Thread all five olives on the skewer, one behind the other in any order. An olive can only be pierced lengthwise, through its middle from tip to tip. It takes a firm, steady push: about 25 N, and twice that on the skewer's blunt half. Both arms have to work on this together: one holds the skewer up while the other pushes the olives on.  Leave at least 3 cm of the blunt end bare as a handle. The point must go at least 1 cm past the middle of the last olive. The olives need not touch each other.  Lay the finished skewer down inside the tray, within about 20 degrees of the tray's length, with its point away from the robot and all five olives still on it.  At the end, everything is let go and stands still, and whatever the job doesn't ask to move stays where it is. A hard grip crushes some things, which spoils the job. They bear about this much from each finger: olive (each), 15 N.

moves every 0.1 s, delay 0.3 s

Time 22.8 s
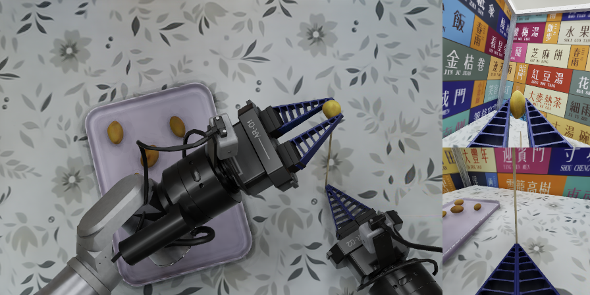C574 R541773313449518584585499552002e594715203 L536710325582463543538480410022e435721246

hold
hold
hold
hold
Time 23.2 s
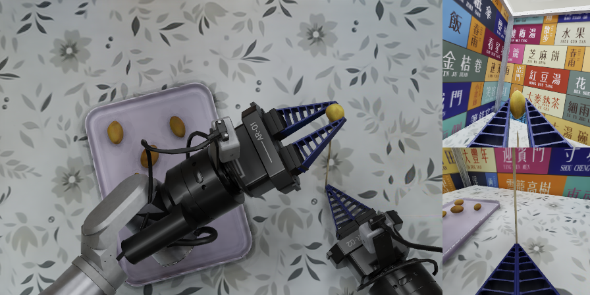C574 R541773313449518584585499552002e594715203 L537711324582460541536481409022e437721246

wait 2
L498500500
L496502500
L496503500
L497506500
L499507499
L500507500
L500506499
L500507499
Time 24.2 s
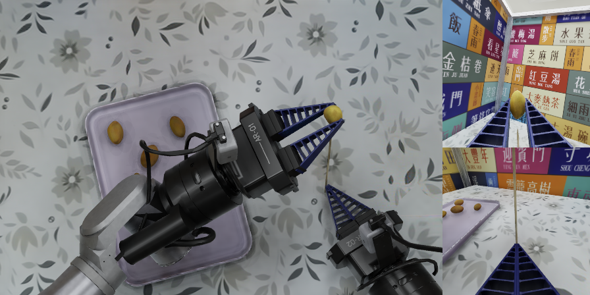C574 R541773313449518584585499552002e594715203 L536711323582460540536482408022e437721246

L500507499
L501507499
L501507499
L501508499
